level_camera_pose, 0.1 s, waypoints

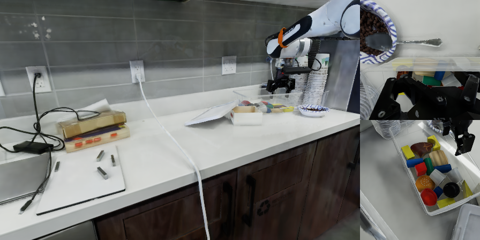R 537 242 1034, -1 100 5, -99 0 -13, 88. Camera 329, -1 32 95, 100 4 0
R634560509499600505401500487088

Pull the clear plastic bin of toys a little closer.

R635563508499600506401500487088
